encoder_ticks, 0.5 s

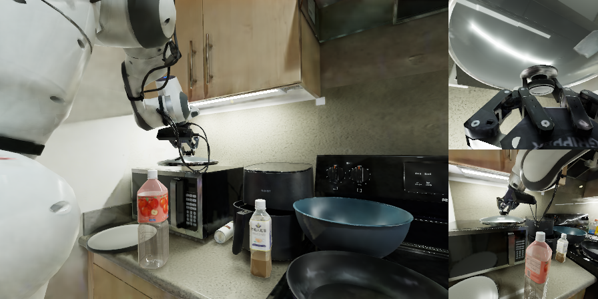R joints 3 17 25 -99 -23 155 23, 713 339 307, 61 23 -75, -34 94 1, 41. Camera -39 -291 316, 86 51 0, 51 -86 -1
2077,2246,2335,921,1790,3809,2309,41

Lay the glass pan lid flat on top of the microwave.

2086,2317,2334,1021,1782,3787,2271,1
